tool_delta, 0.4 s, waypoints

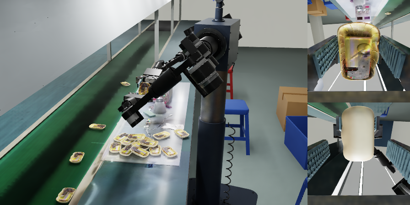R -41 543 1732, -23 13 -96, 97 6 -22, 79. L -54 577 1688, 21 18 96, -97 -5 22, 59. Base. Camera 851, 0 34 94, 100 0 0

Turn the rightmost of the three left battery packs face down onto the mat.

R499502530500500500495 L500500500500500500495 B500500500
